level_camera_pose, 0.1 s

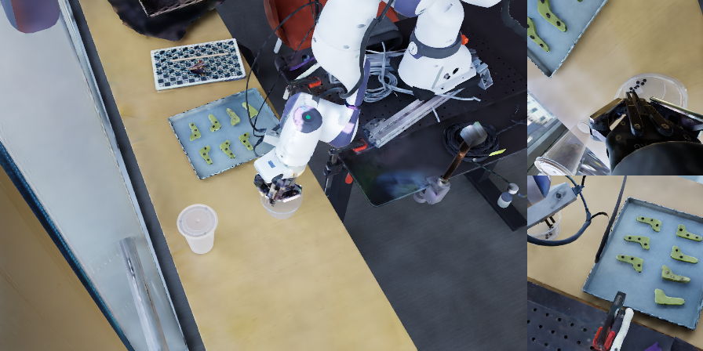R 23 1218 777, -21 98 -2, 96 20 -20, 9. Camera 1241, 0 82 58, 100 0 0
R506804444479598498596520480009

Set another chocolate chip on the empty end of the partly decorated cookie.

R506806444479598497596520479009
